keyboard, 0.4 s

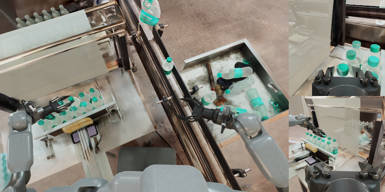R 168 839 272, -84 40 37, 40 0 92, 89. L -454 1019 381, 60 48 64, 73 -1 -68, 49. Camera 1228, 0 93 37, 100 0 0

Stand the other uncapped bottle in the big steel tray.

L> a23 r36 s10 q3 z8
